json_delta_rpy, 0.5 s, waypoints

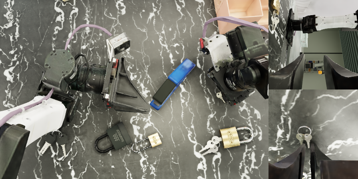R 304 -244 15, 17 10 -98, 50 -87 0, 10. L 276 -27 131, -25 -97 0, 3 -1 100, 29. Camera 160 10 750, 24 -3 -97, -10 -100 1

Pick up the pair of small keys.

{"right": {"position": {"x": -0.7, "y": 0.6, "z": 4.2}, "rotation": {"roll": -0.1, "pitch": 0.1, "yaw": 0.0}, "grip": 0.00}, "left": {"position": {"x": 0.1, "y": 0.0, "z": 0.2}}}
